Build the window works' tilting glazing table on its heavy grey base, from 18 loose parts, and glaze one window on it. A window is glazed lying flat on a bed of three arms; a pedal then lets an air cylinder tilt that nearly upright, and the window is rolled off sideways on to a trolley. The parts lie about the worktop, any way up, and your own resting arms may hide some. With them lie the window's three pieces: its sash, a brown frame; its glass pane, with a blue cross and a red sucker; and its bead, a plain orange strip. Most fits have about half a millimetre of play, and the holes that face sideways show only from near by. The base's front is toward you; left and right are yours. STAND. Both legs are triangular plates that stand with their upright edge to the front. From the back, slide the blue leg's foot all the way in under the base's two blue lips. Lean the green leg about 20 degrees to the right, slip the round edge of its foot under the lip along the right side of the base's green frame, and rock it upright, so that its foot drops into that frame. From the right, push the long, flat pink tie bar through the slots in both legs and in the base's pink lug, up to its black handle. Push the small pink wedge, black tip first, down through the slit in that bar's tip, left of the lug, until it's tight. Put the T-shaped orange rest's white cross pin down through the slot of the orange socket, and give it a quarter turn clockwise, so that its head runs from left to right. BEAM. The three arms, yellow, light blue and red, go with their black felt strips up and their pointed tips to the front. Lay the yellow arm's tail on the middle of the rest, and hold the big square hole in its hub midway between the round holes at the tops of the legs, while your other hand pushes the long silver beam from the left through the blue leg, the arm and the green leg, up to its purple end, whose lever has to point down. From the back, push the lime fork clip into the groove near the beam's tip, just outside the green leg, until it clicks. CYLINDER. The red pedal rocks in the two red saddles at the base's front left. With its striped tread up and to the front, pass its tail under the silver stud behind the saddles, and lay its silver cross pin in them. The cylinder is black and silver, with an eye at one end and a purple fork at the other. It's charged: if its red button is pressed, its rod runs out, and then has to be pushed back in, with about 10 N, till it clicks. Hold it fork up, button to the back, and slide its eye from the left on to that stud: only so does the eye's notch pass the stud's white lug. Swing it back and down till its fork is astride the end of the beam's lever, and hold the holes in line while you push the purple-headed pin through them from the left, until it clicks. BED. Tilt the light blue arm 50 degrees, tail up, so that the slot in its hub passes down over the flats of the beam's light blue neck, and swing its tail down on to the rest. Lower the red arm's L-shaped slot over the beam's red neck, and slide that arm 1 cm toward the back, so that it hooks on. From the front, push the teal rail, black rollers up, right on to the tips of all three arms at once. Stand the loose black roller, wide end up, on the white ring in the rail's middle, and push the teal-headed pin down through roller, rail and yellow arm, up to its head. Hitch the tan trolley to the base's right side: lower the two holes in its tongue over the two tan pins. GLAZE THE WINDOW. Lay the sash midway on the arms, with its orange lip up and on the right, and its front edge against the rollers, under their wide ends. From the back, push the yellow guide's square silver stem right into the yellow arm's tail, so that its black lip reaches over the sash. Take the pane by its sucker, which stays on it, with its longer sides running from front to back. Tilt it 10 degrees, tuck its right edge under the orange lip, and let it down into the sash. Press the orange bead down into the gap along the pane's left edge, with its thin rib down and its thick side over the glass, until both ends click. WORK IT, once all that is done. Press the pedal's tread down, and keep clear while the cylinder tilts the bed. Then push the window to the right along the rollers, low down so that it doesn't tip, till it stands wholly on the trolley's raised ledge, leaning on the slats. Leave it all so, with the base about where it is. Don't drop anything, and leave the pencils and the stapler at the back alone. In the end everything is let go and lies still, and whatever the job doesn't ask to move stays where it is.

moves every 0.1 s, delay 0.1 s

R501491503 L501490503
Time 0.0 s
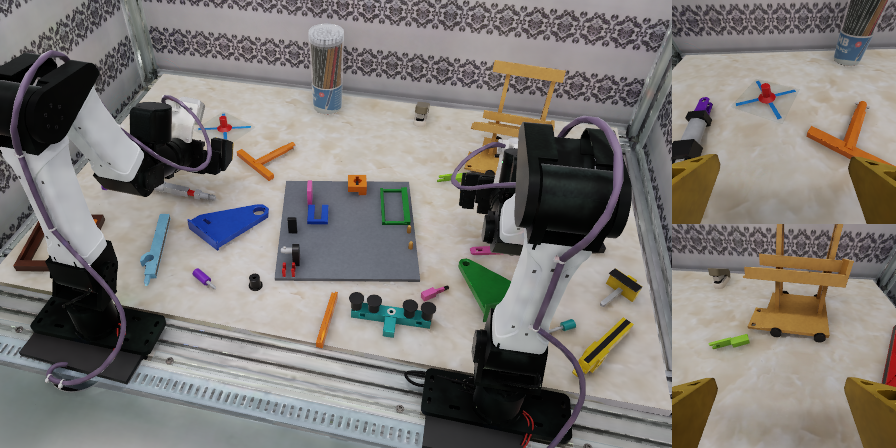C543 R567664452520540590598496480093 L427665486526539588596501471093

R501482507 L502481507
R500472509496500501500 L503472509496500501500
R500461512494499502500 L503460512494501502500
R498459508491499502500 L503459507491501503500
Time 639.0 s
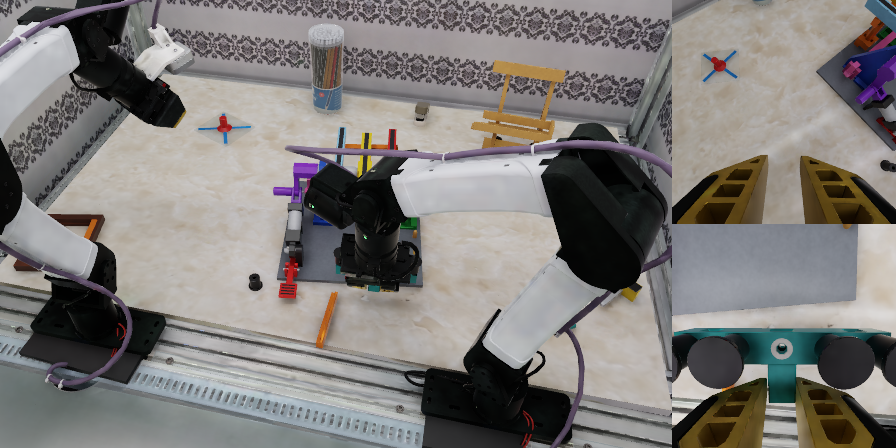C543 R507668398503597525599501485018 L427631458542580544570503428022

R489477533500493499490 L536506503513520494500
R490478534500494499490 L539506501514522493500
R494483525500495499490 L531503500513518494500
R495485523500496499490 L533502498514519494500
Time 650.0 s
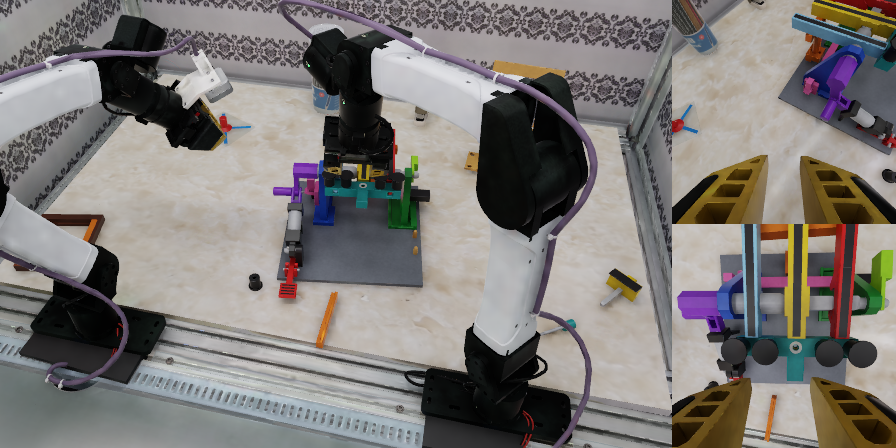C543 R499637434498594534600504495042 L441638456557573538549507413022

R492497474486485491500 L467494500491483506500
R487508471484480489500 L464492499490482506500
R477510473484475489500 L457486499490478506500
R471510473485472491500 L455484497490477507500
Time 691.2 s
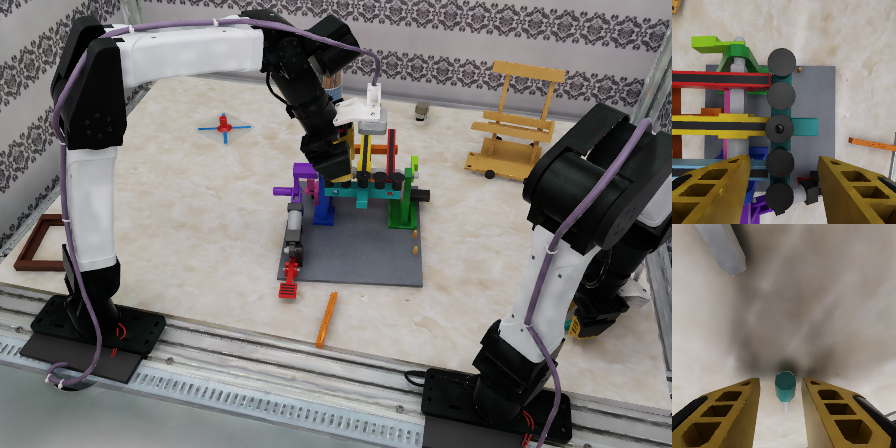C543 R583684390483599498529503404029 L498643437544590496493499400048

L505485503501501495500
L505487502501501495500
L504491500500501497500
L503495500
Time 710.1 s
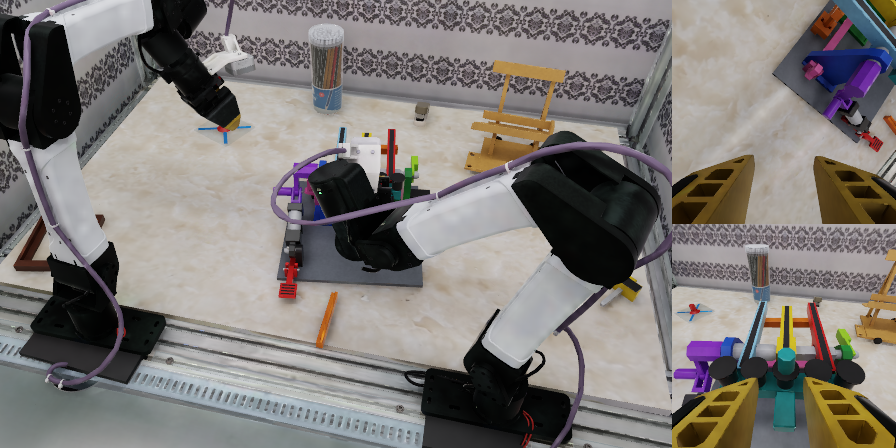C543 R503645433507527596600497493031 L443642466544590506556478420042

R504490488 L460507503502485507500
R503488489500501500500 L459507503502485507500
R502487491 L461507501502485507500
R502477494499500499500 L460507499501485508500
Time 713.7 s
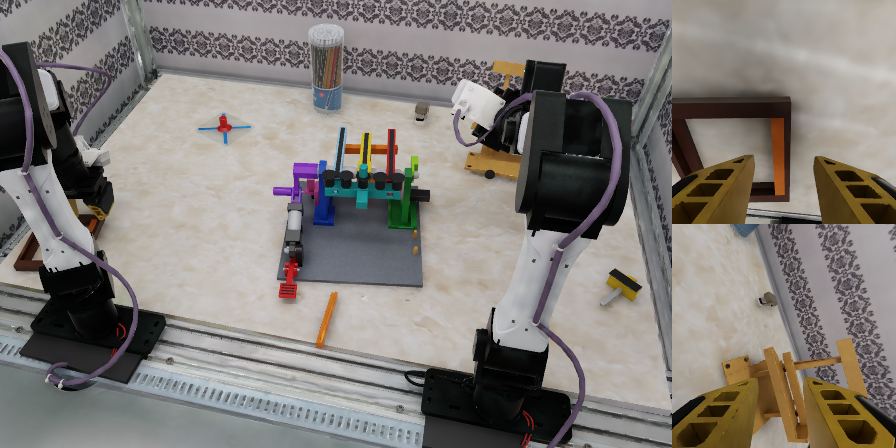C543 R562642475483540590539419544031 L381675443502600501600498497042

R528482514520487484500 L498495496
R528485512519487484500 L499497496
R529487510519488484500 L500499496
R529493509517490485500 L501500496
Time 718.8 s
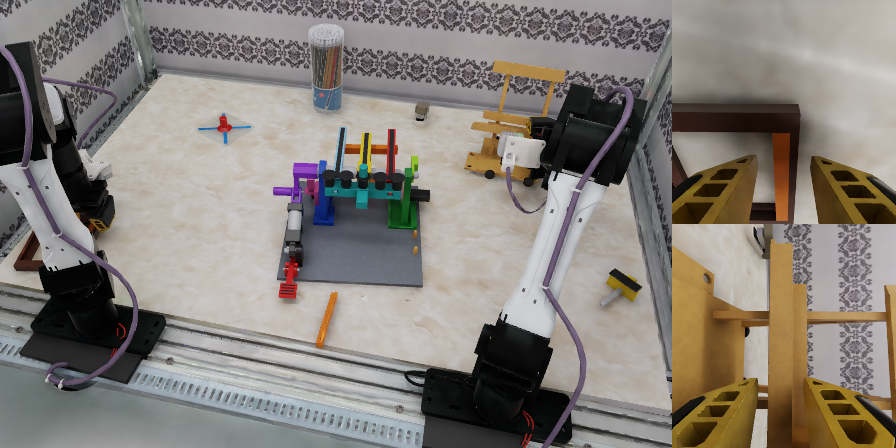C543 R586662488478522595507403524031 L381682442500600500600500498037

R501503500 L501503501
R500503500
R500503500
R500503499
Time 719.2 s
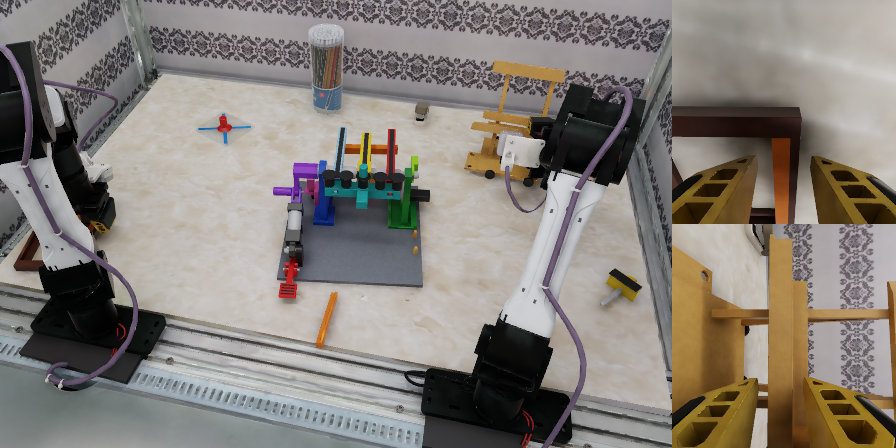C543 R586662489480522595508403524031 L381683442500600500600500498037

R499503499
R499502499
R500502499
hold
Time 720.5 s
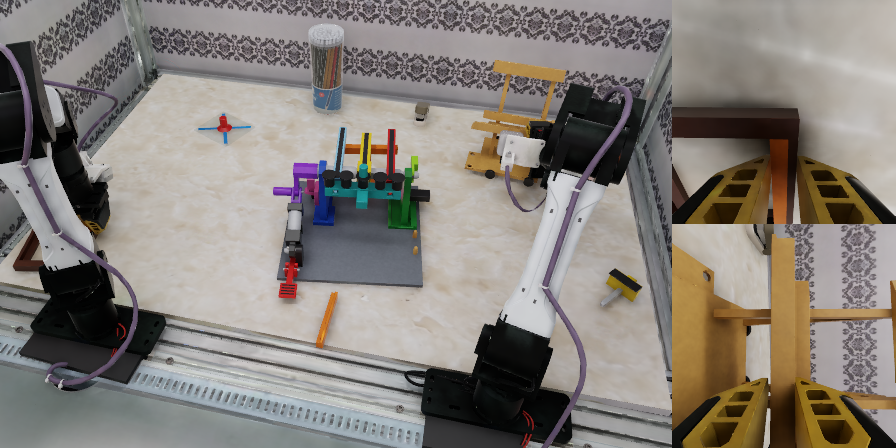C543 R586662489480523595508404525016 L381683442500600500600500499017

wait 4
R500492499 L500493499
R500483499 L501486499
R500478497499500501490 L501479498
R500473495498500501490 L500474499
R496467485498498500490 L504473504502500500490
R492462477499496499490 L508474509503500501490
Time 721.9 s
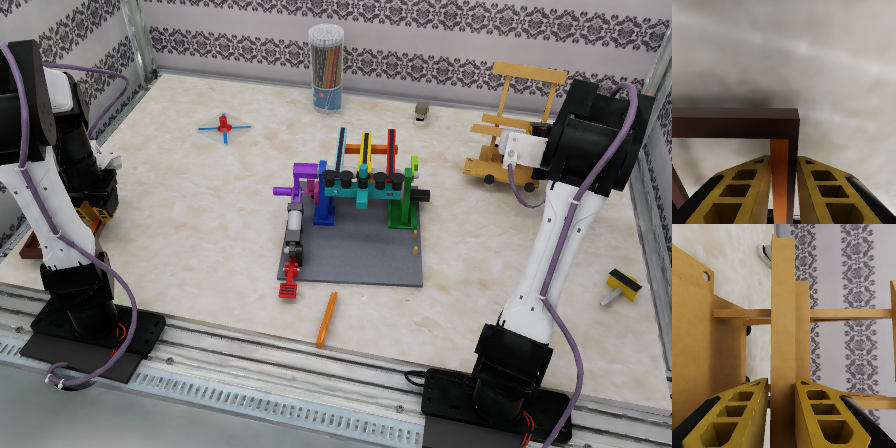C543 R582657477476531592511407534016 L388676444501600496600499498017

R475463459508488495490 L531482518504491501490
R473468457508487495490 L535483519504489501490
R479473470508489495490 L524487514504490501490
R479478470508490496490 L526490510503490500490
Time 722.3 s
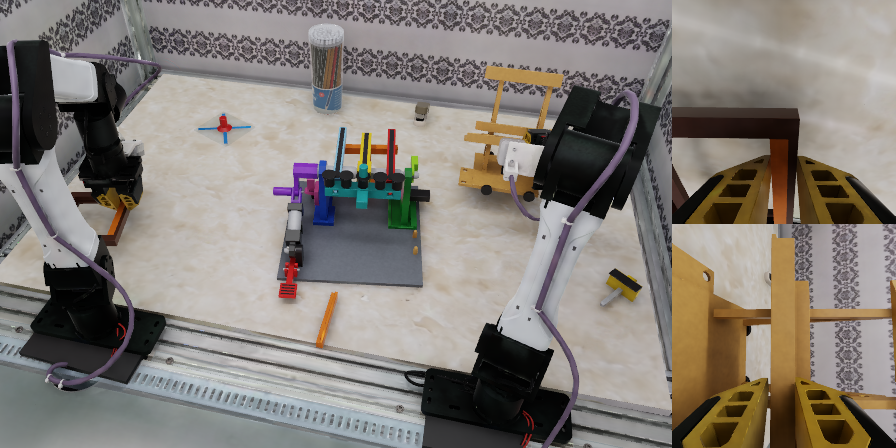C543 R576652465470530590508406534016 L399673448500600498600500502017

R478482467508491496490 L530492508502491500490
R475485459507491496490 L538491510502492500490
R476483462509491496490 L542492509503492500490
R477484466509491496490 L541494507503492500490
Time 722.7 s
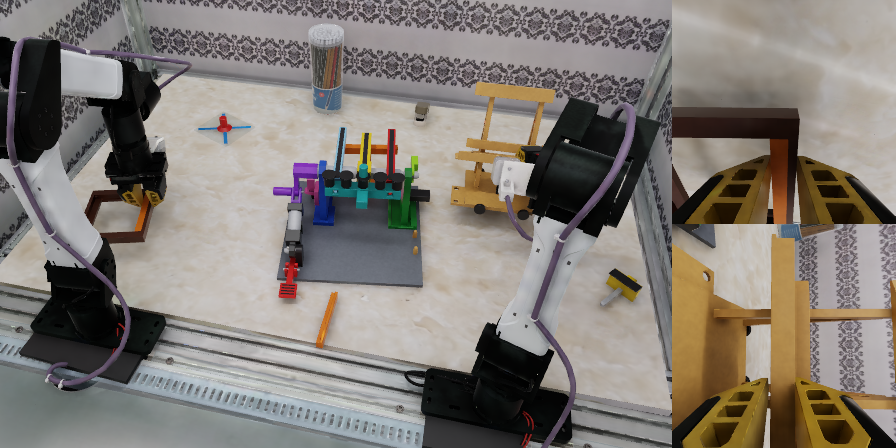C543 R570654454466531589507407535016 L410673449500600498600500507017

R478488469509491496490 L539495505503492499490
R480489473509492496490 L540497504504493499490
R481487476510492496490 L542499503505494498490
R484485481511492495490 L541499504506495498490
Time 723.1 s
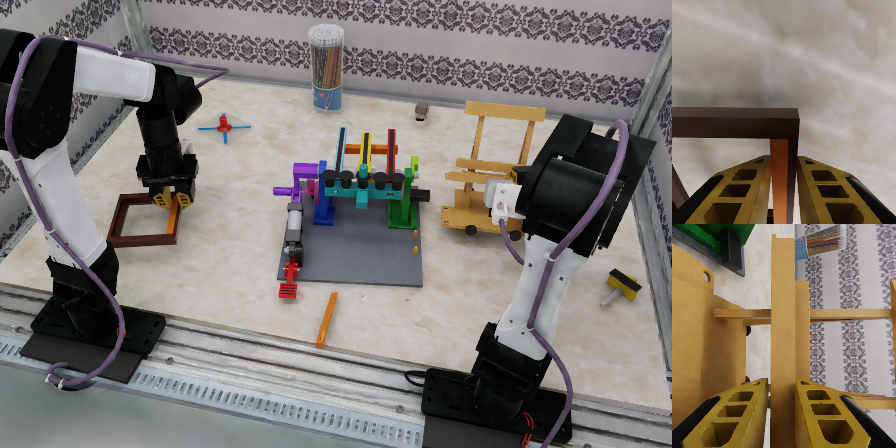C543 R565658444462532587508408537016 L423674447499600496600502509017

R485484482511493495490 L541501504506495497490
R486484484512493494490 L541502505507496497490
R488482488511493494490 L532500507507496497490
R489482490511493494490 L529499506507496496490
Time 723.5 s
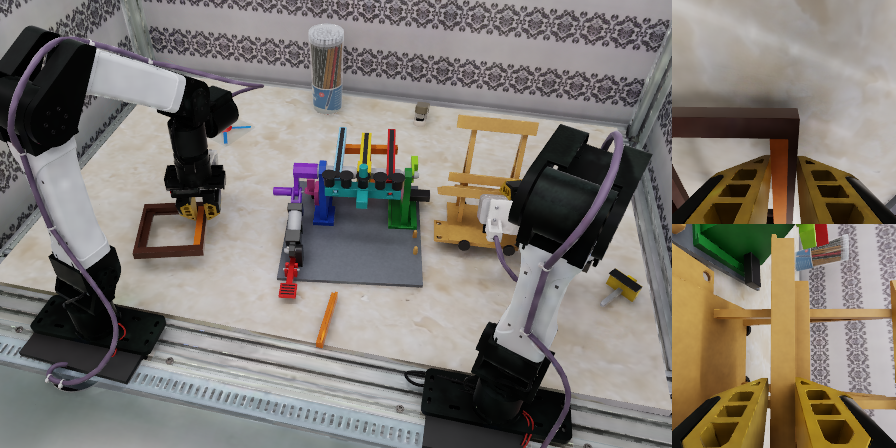C543 R562660439460531586508407537016 L434677443497600495600503509017

R490482491511494495490 L526498507506496496490
R490485490510494496490 L523498507506497496490
R491485491510494496490 L521499506505498497490
R492483493511495495490 L520498506505498496490
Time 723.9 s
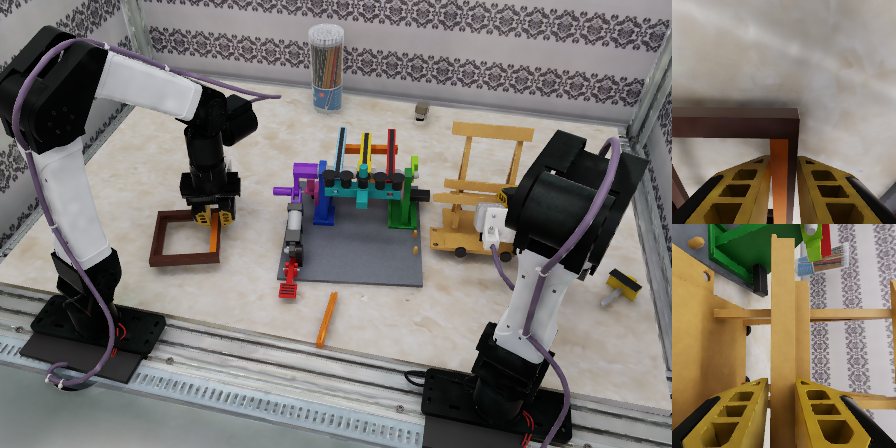C543 R560661437459530586507407536016 L439679441498600496599503511017

R492483494510495495490 L519497506505499496490
R493482495510495495490 L518497506505499496490
R494482497509495496490 L516497506505499496490
R495483498509495496490 L516498506505499496490
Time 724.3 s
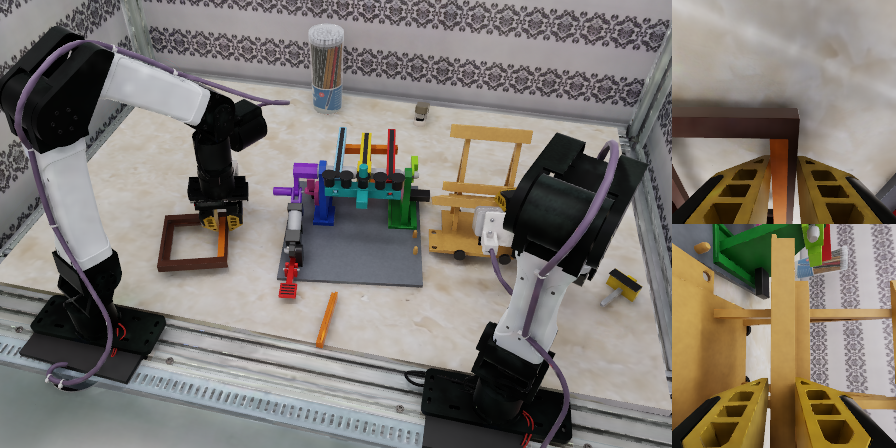C543 R560661436459530586506407535016 L442680440498600497599503512017

R495483498509495496490 L513497507504499497490
R495483498509495496490 L512498506504499497490
R496485498508496496490 L513498506504499497490
R497489499506497497490 L513497506504500496490
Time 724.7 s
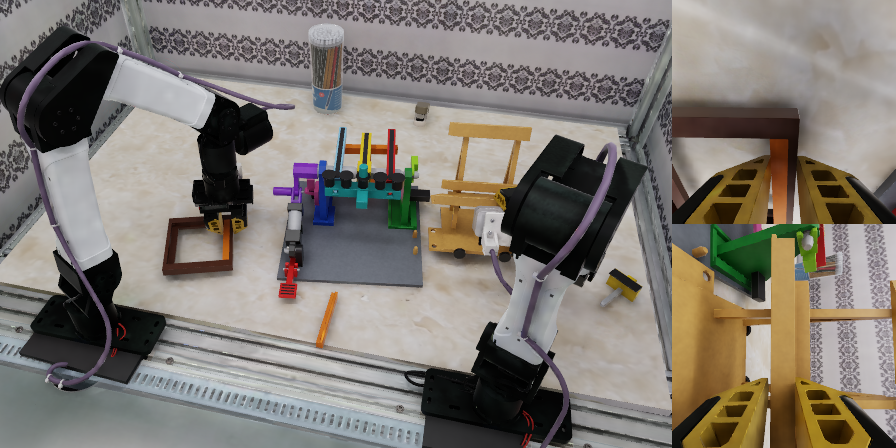C543 R559658435457526587503405530016 L444681439498600497599503512017

R498495500503499498490 L511496507504500496490
L508495508504500496490
L508495508504500497490
L508495508504500497490
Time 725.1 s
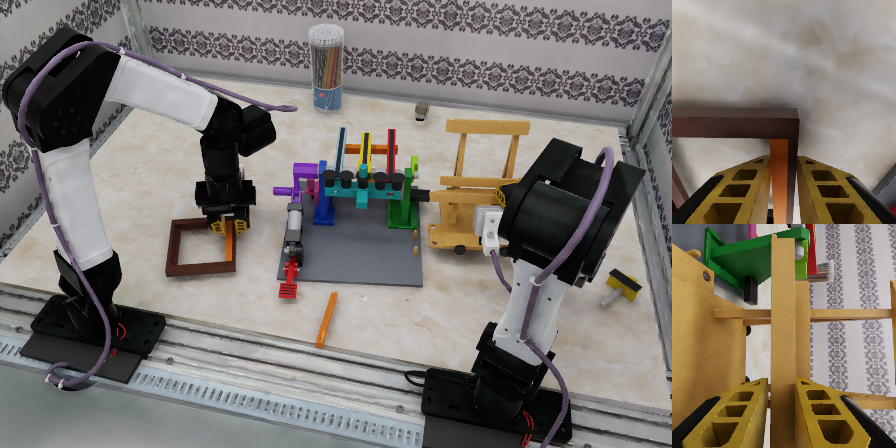C543 R558656435456524587501404527016 L445681439498600497599502512017

L508495508504500497490
L507495508504500497490
L506495507503500497490
L504496506503500498490
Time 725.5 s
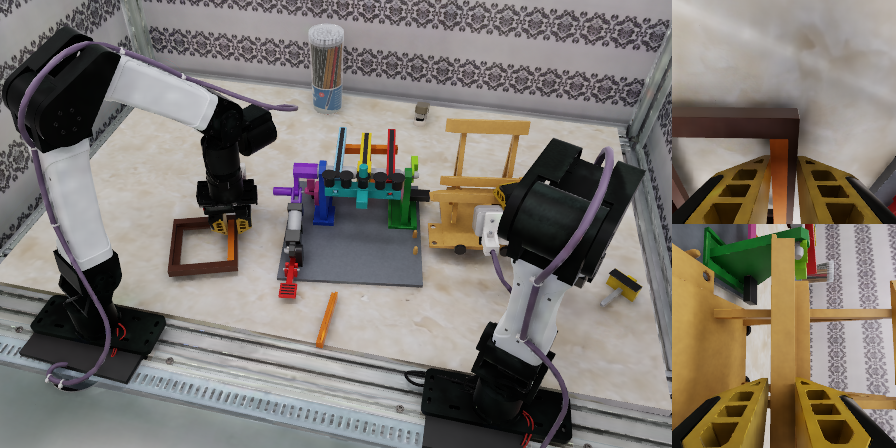C543 R558656435456524587501404527016 L446681440499600499599501512017

R502501500 L503496504
R502501500 L501497502
R502501500 L500497501
L500498501
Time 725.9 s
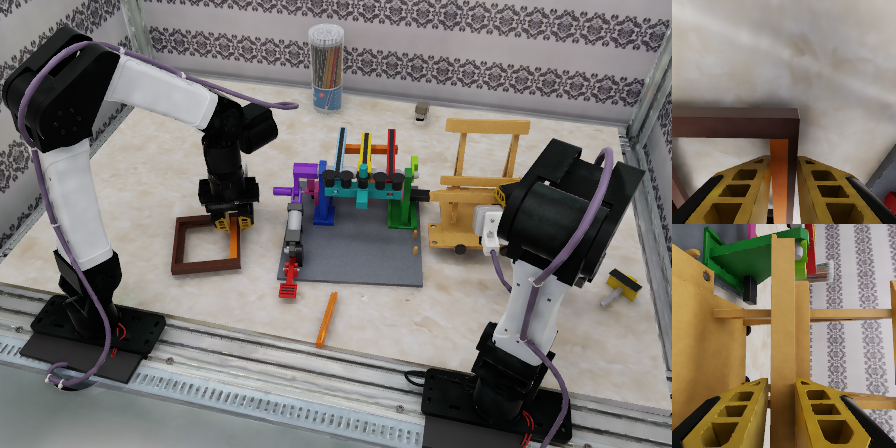C543 R558656435456524587501404527016 L447680440500600500599500513017

L500498501
L500498501
L500498501
L500498501
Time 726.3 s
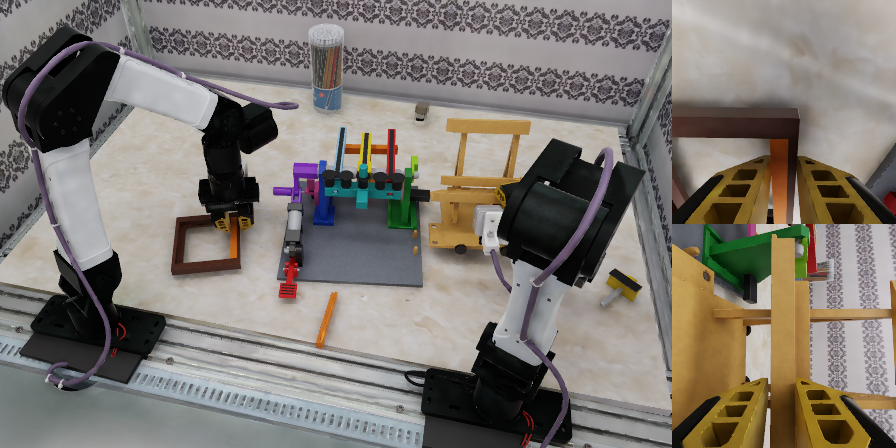C543 R558656435457524587501404527016 L447680440500600500599500513017

L500498501
hold
hold
hold
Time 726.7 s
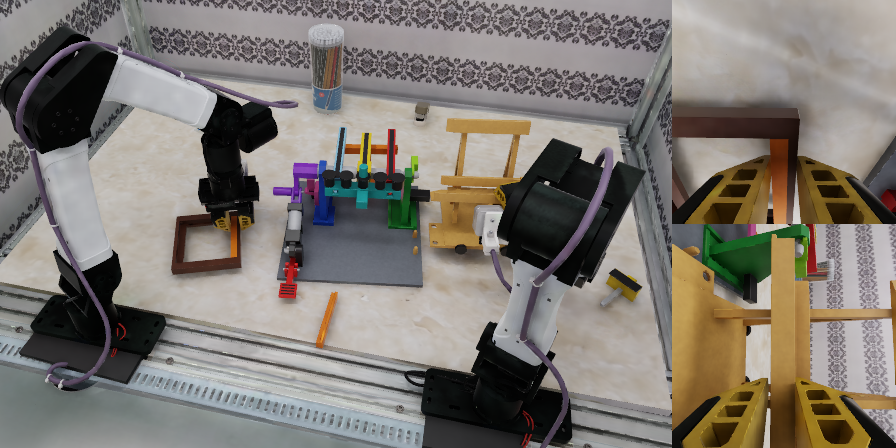C543 R559656435457524587501404527016 L447680441501600501599499512017

hold
R495502501 L499504500
R491502501 L500507500
R489502502 L499510500
R488500503 L498513499
R490498504 L496513497
R492496505 L494513495497500502490
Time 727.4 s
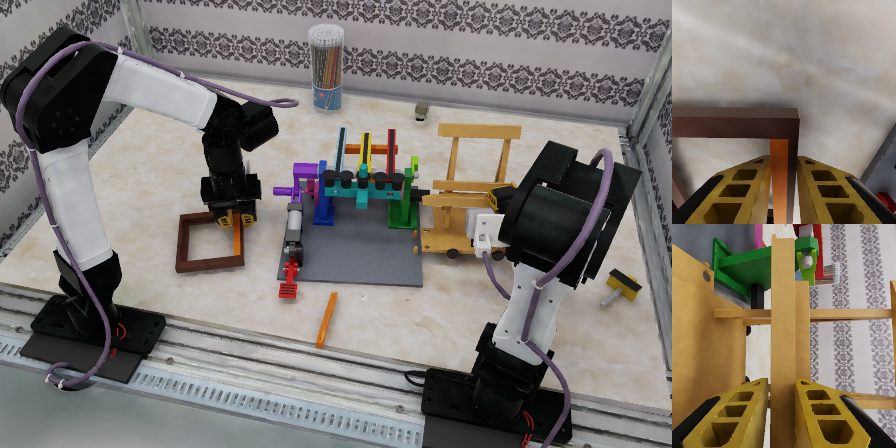C543 R554658435456527586502405531016 L449680442503600504599496512017

R494495504503501500490 L492513493496500503490
R494494505503501500490 L492513493496500503490
R494494505504501500490 L491513492496500503490
R494495504504501500490 L491514492496500503490
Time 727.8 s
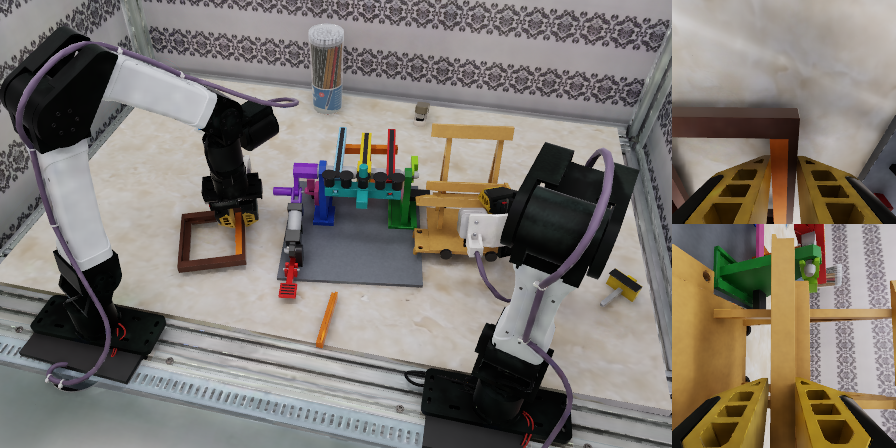C543 R552659435456527586503405531016 L449680442504600504599496512017

R497495503504501499490 L492512493496500503490
R499494503503501499490 L496509496497500502490
R500494504503501499490 L498506498
R500494503503500499490 L499503498
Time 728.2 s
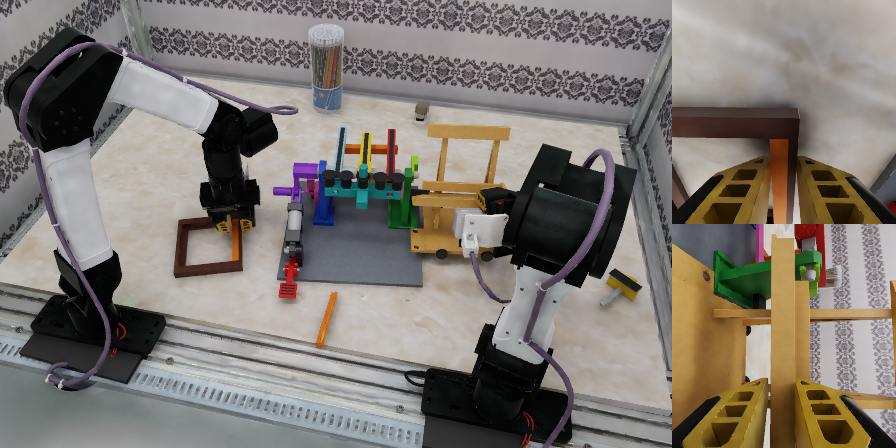C543 R551659435456527586503405531016 L447683441501600501599499512017

R500495503503500500490 L499502498
R500495503503500500490 L499502498
R500495503 L499502498
R500497502 L499502498
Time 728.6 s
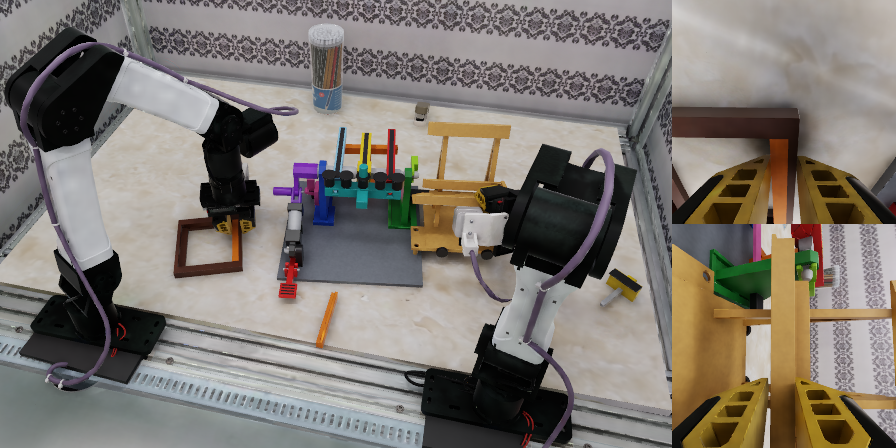C543 R551658436456525587503404529016 L447683441501600501599499512017

L499502498
L499502498
R500502500 L499502498
R499503499 L500502498
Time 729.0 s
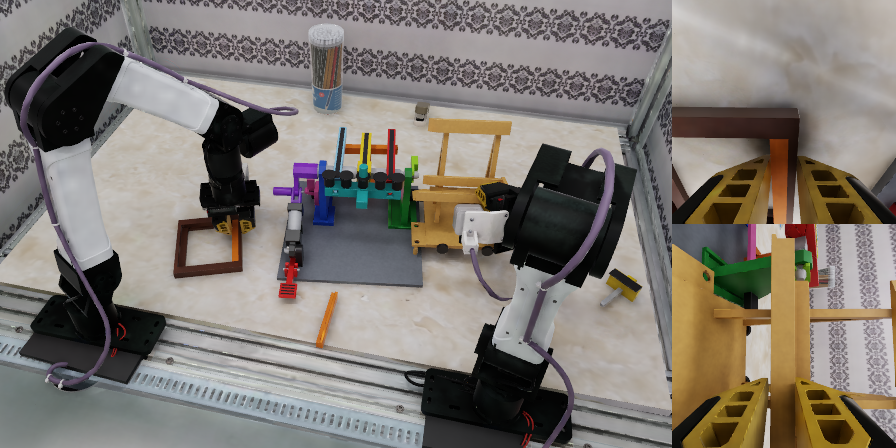C543 R551657436457524587502404528016 L447683441501600501599499512017

R499502499 L500501499
L500501499
hold
hold
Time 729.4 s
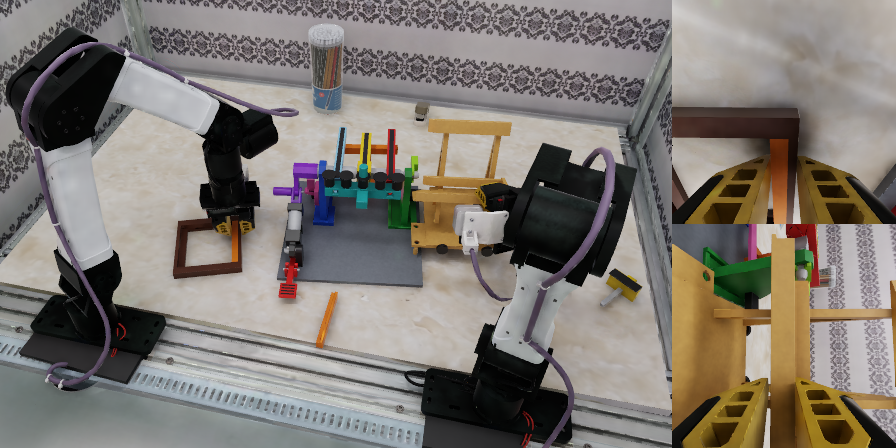C543 R551657436456524587503404528016 L447683441501600501599499512017

hold
R500503500
R500504500
R500505500
R500503501
R500502501
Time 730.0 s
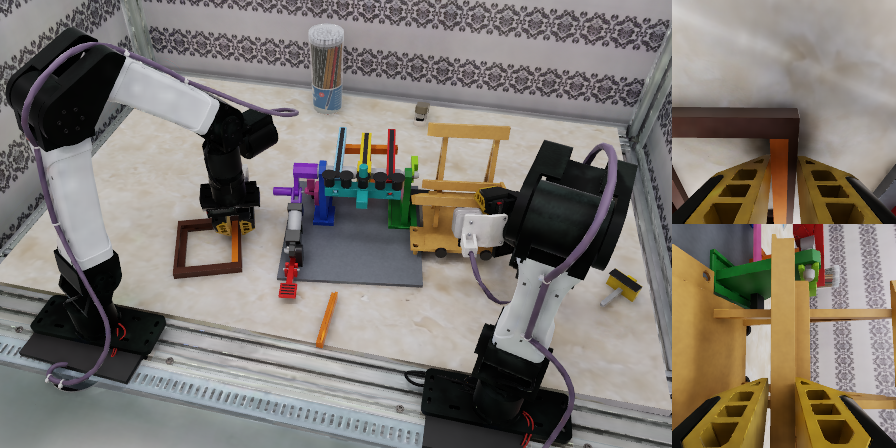C543 R551659436456525586503404529016 L447683441501600501599499512017

R500503501
R500504500
R500505500
R500506499
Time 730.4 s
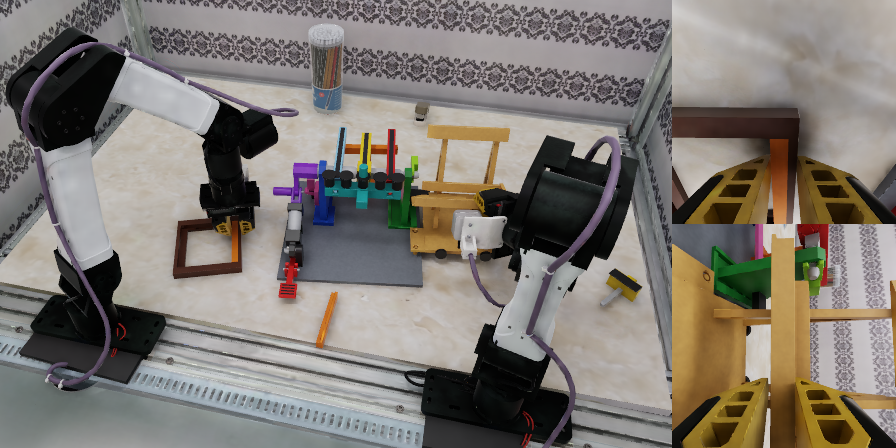C543 R551661436456524587503404528016 L447683441501600501599499512017

R500506499
R500504499
hold
hold
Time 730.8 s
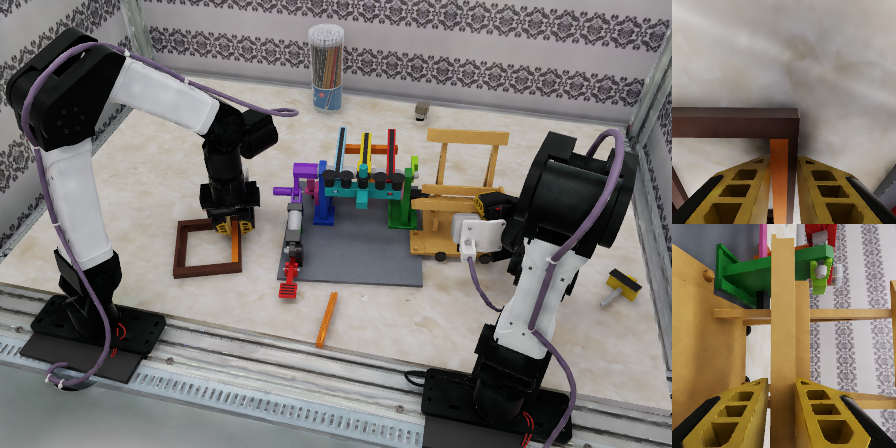C543 R551662436457524587503404528016 L447683441501600501599499512017

hold
hold
R500502499
R500503499
R499504499
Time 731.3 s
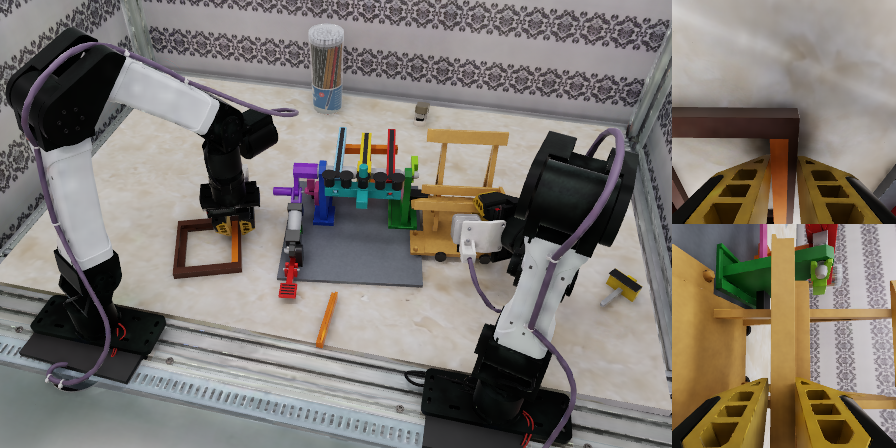C543 R551662436456524587502404528016 L447683441501600501599499512017

R499504499
R500504499
R500504499
R500504499
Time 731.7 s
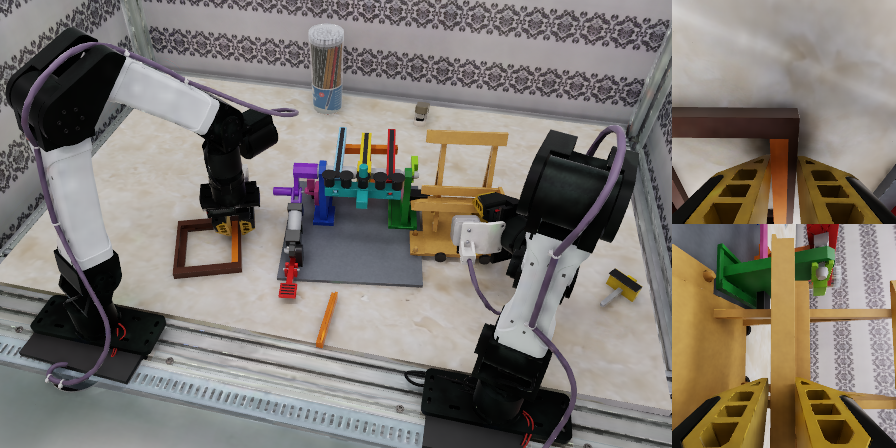C543 R551662436456523587502404527016 L447683441501600501599499512017

R500504499
R500503500
R500503500
R500504499
R500503500
R500503500
R500503499
R500503500
R500503500
R500503500
R501502500499500500524 L500500501500500500525
R501500500500500500524 L500499501501500500525
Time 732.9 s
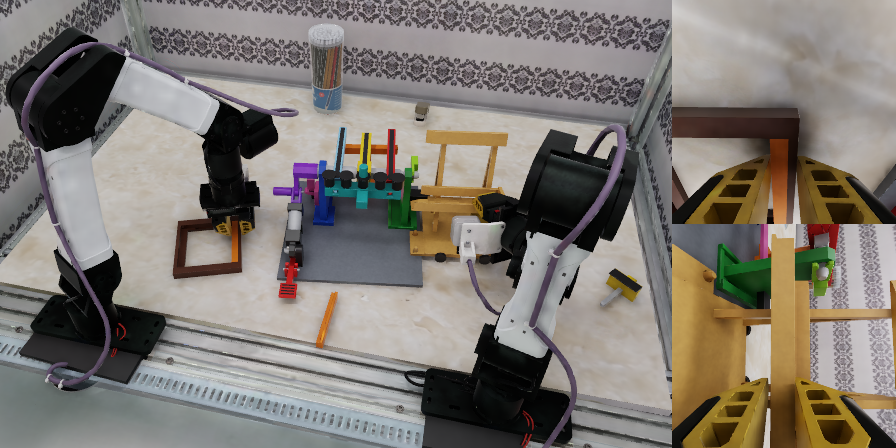C543 R551663436456523587502404527020 L447683441501600501599499512020

R501500500500500500519 L500499501501500500520
R502497501 L500498502
R502496501 L501498503
R502496501 L501498503
R503495497 L501490502
R505494493 L501483502
R504494488501499499500 L499475501501500501500
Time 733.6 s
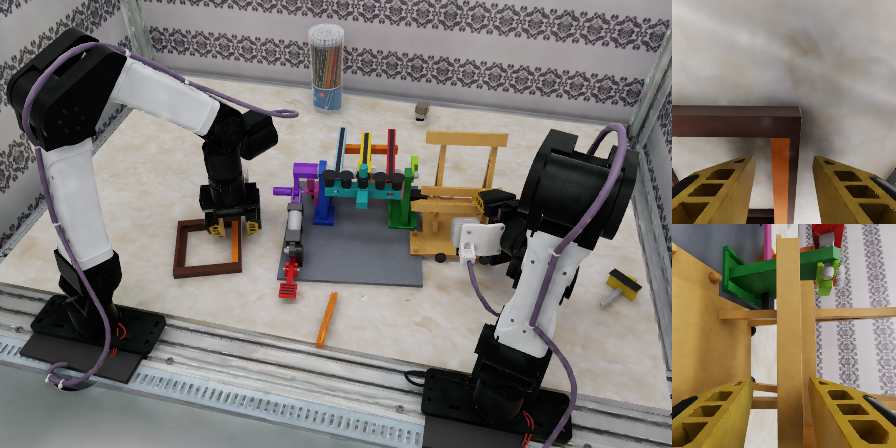C543 R551664436456525586503404529039 L447683440501600500599499512040

R502494485501498500500 L498468500500500501500
R500495484501497500500 L501465502501500499500
R499498484500497501500 L502467502502500498500
R499498485500497500500 L503473502501503497500
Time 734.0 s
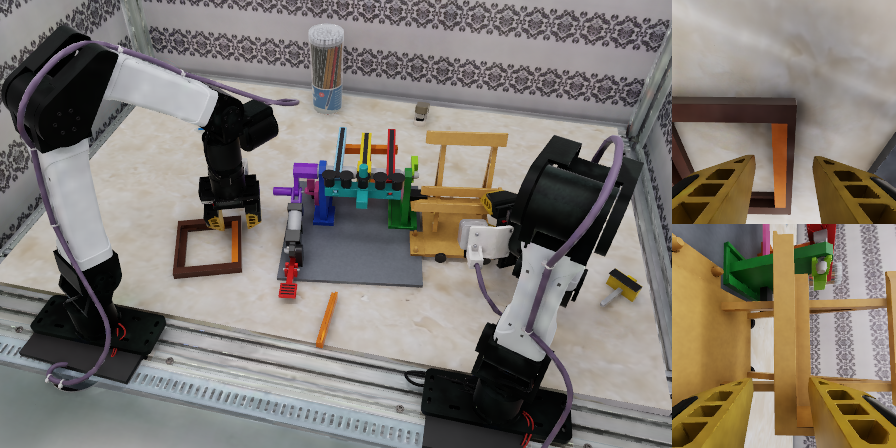C543 R554662433457524587504404529039 L447678441501600500599499512040

R499497485501497500500 L506478503499506495500
R500497486 L512478505498512490500
R500498487500499500500 L517476506497517486500
R493497490500497500500 L521474507497521483500
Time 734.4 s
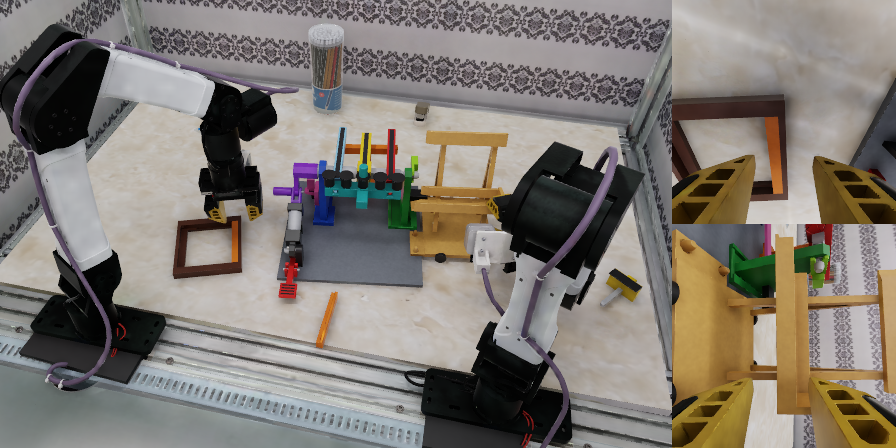C543 R556662430457525587503404529039 L449674442507600498600494504040

R487497492499496500500 L523472507498523481500
R473498494497494501500 L524471507499524480500
R462499495495492502500 L523471508500524480500
R455501494492493502500 L521472508501523481500
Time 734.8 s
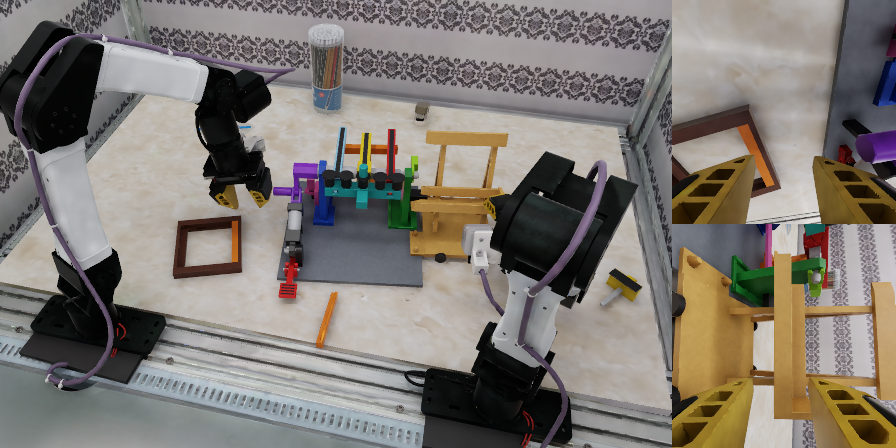C543 R549660429451525584500404529039 L455669445523597494596477484040

R457504492488496504500 L519473508502521483500
R463507492487499504500 L517477506502518485500
R466510490484501505500 L516478505502516486500
R466513488481503506500 L515479506502516486500
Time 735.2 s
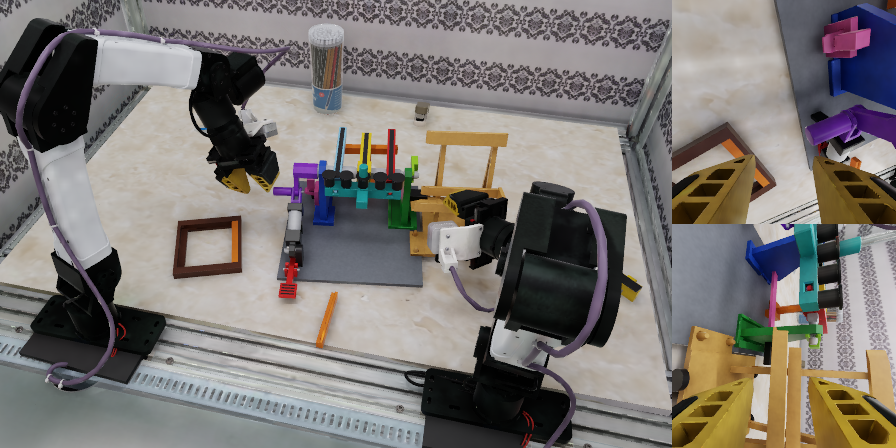C543 R533659427442530576499407536039 L459663448535593492588465467040

R467511487481503506500 L514479507502515486500
R468507487479504508500 L515476509504516484500
R469505488477506509500 L515474509505517483500
R479500494481507508500 L514477507504514486500
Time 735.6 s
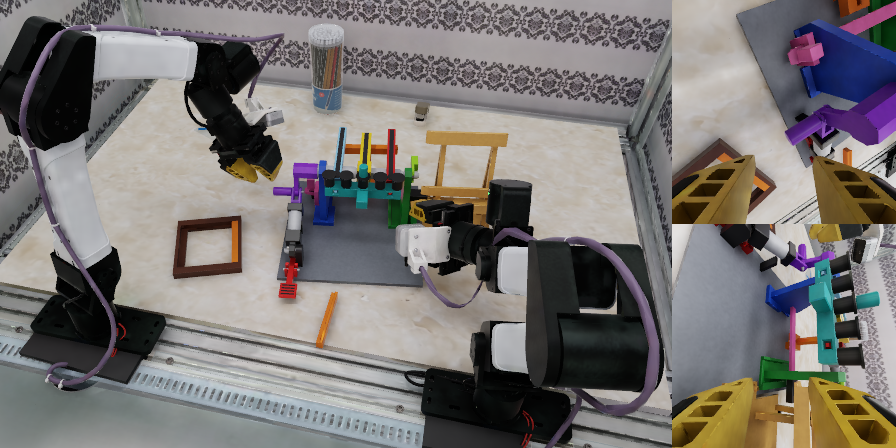C543 R519662420437541565502416554039 L462658451545589491577456454040

R482492499482509508500 L514475508505515485500
R483489502482511508500 L514473509506516483500
R479486502480511509500 L514469512509518481500
R480486502479512509500 L514467513510518480500
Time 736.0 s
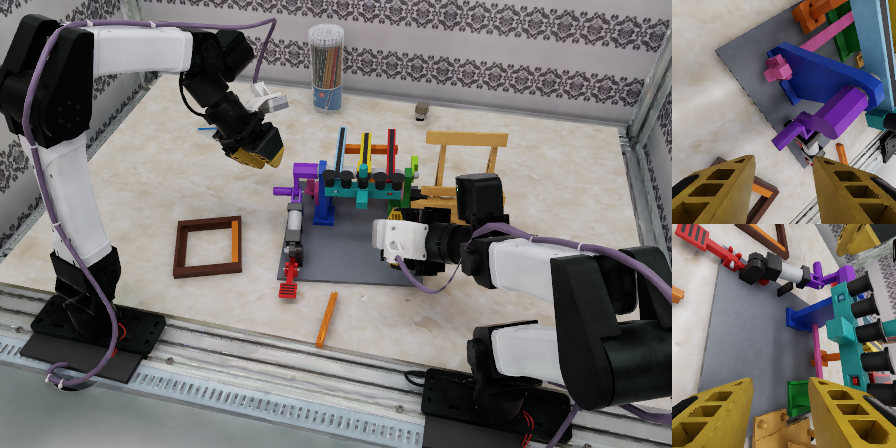C543 R512662418436549559508428569039 L464654454553584490567451444040

R484488504478515508500 L514466512511518480500
R485491503477515507500 L513466511512518481500
R486492503478517506500 L511468510511516482500
R486491504478518506500 L510469509511514483500
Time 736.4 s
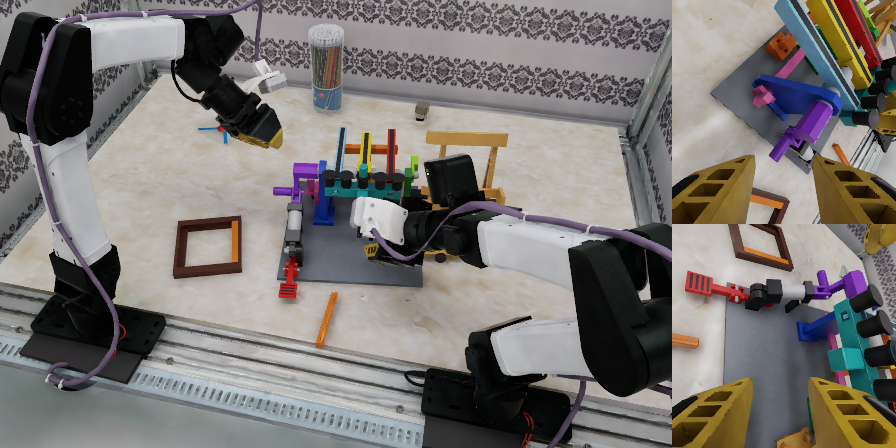C543 R504659417437559551519449584039 L466645459565575491547450427040

R486491504479519505500 L508473508509512485500
R486490505479519505500 L508475507508510487500
R486490506480520504500 L507477506507509488500
R486491506481521503500 L507478505506508489500
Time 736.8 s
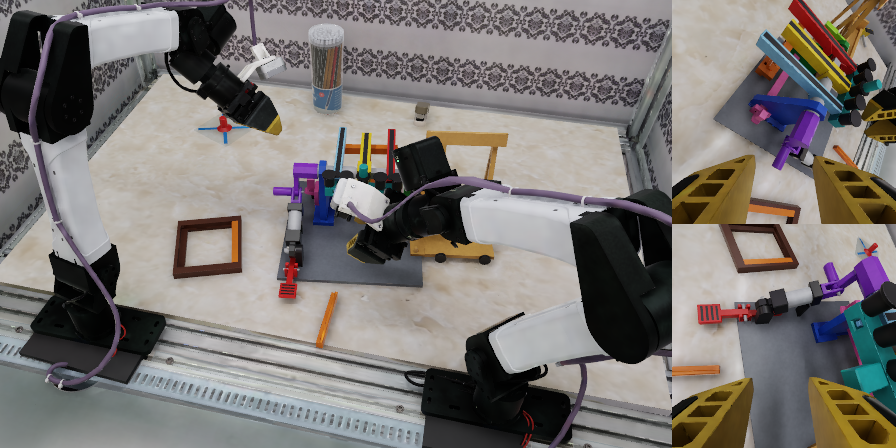C543 R498659416441567545531467589039 L467641461571570491537452420040

R485491506481522503500 L506480504505506491500
R486491505482523502500 L506482504504505492500
R486491506483524501500 L505483503503505492500
R485492505484524501500 L505483503503504492500
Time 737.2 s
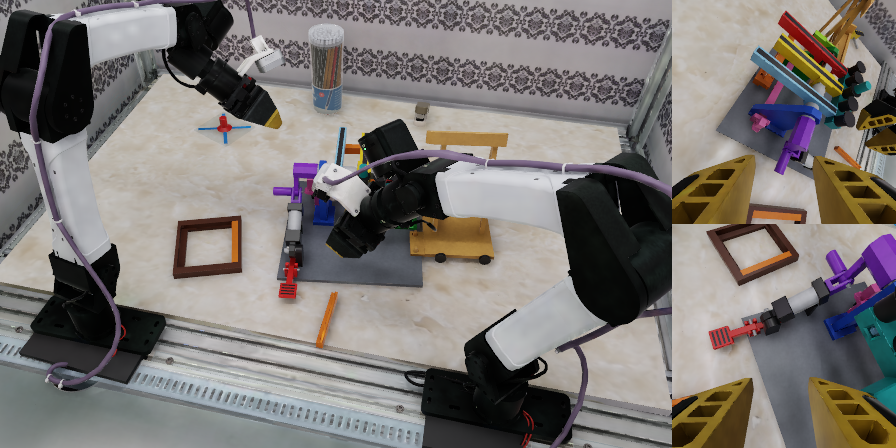C543 R491658416448577538548489587039 L467638462574567491530455416040

R484493506484525500500 L504485503502504493500
R485494505485525499500 L505487502501503494500
R484494505486526498500 L505488501501503495500
R484494505487527498500 L504488501500502495500
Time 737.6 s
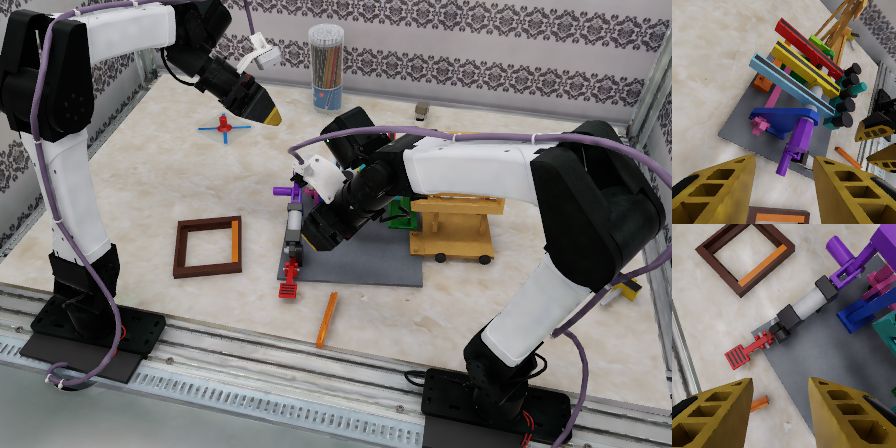C543 R484658416457584533564503577039 L467638463575565491528455415040

R483496504489528497500 L504488501500502495500
R483497504490529496500 L503490501500501496500
R483498503491529495500 L502494500
R483499504492530495500 L501498499
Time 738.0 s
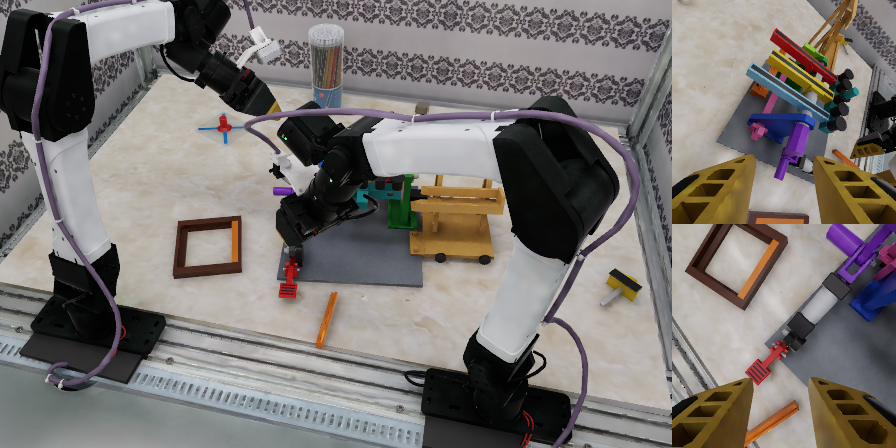C543 R476658416468590529580509559039 L468635463577563490525455414040

R483500504494530494500
R483502503495530494500
R481504503497530493500
R481505503498531492500
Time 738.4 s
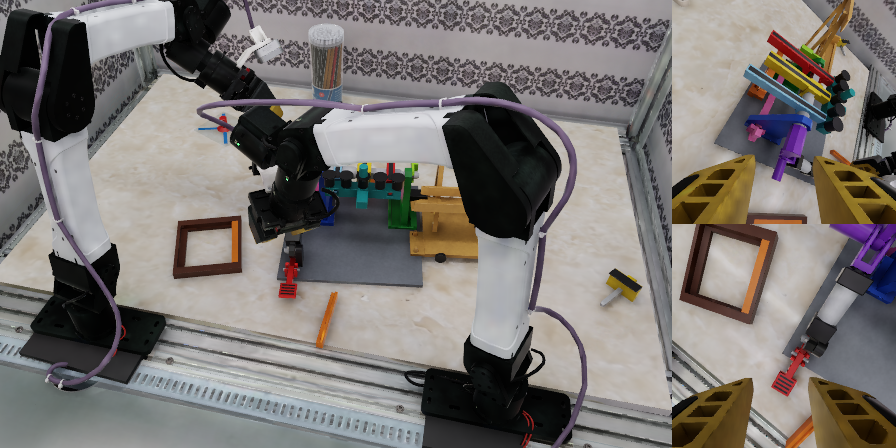C543 R468660415480594528592509537039 L468635463578562489525454415041

R477508504499529492500
R475511504500526491500
R477514511501521492500
R478517517502516492500
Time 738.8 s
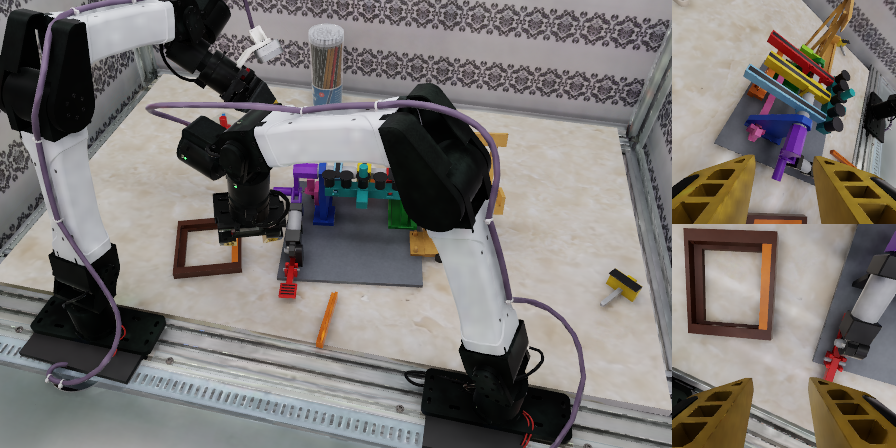C543 R456663416489596528598506517039 L468635463578562489525454415041

R487513518502512494500
R492511522502507495500
R498509523502504495500
R500506523502502496500
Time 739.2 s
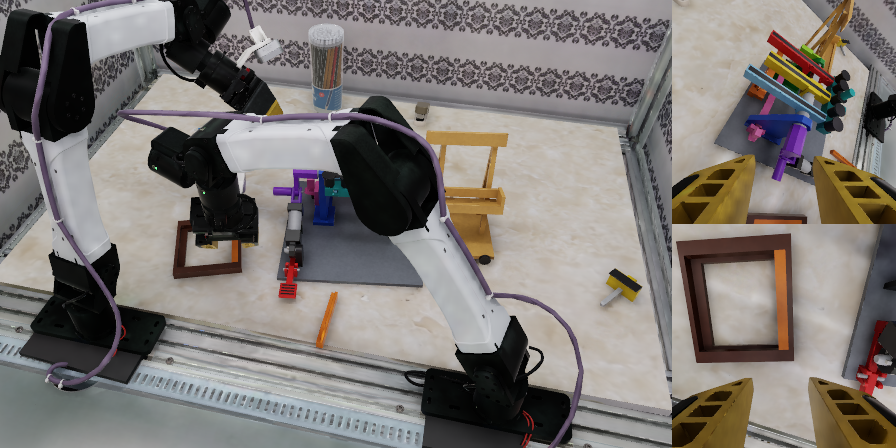C543 R449669420495596527600503508039 L468635463578562489525454415041

R503507523501500496500
R505507521500498495500
R503505518500496496500
R503505515500496496500
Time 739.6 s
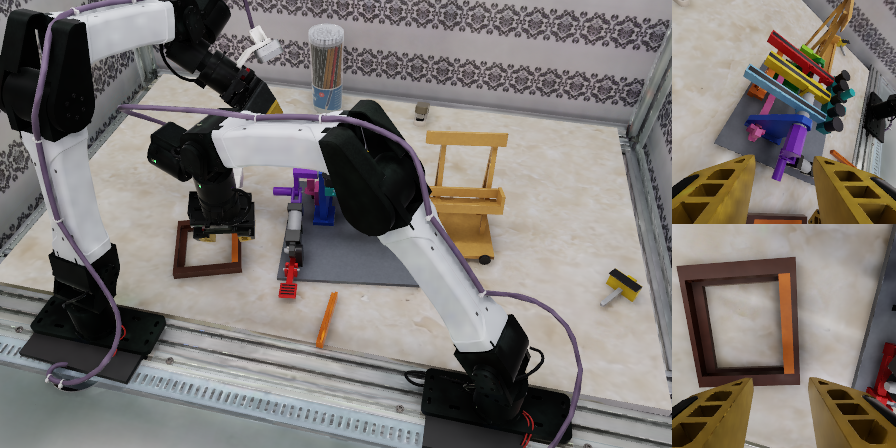C543 R447672427495596527600503507039 L468635463578562489525454415041

R504505511500496497500
R503505511500497497500
R503504510500497497500
R502504511500497498500
